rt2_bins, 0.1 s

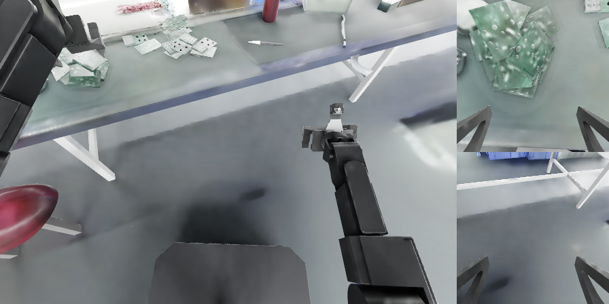R 607 -269 -82, 83 -10 -55, -2 -99 15, 99. L 667 409 103, 36 17 -92, 42 -91 0, 99. Base. Camera 216 26 437, 50 0 -87, 3 -100 2

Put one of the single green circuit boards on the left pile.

0 128 128 128 128 128 128 3 128 128 128 128 128 128 3 132 128 127
